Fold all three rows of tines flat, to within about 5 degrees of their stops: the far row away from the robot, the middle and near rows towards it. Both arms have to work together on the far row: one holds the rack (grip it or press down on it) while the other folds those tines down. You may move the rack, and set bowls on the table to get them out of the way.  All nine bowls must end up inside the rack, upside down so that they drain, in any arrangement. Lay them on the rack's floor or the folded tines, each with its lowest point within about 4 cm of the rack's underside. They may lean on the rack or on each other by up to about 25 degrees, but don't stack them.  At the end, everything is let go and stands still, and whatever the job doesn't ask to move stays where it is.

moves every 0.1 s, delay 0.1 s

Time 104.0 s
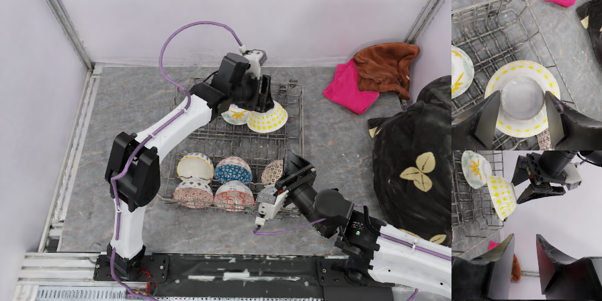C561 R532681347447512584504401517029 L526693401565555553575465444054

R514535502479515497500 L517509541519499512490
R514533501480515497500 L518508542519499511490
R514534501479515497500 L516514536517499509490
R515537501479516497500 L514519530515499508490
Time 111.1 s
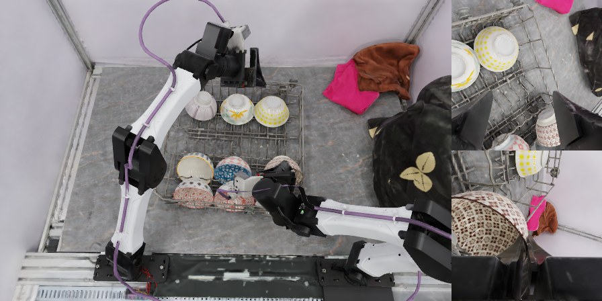C561 R535707355492539592504408539006 L516681407568560543573447457073

R499437504511501503496 L484483439471501489500
R497447502512496502496 L484491441470501490500
R496458500514492501496 L483496442469500491500
R495465499514490500496 L484497448470500492500
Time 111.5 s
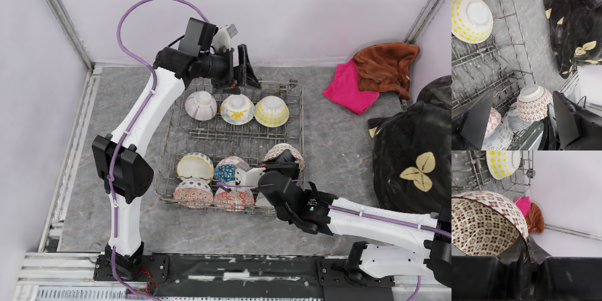C561 R535693356489531594505405532006 L511671394575558532566432468073

R491466498517485502496 L483492447471500491500
R486467497519480503496 L483489445471501490500
R482464497521476504496 L486495453475501493500
R481459497523475505496 L490498464480501495500
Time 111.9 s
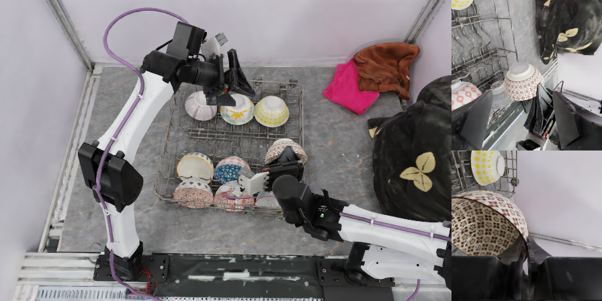C561 R534689356478522595497403522006 L507667384579557522561423482073

R479453497524473507496 L495503475485501497500
R480451497525473508496 L496510480486501499500
R479451495526472508496 L495511482487501500500
R477451493527471508496 L495509483488501500500
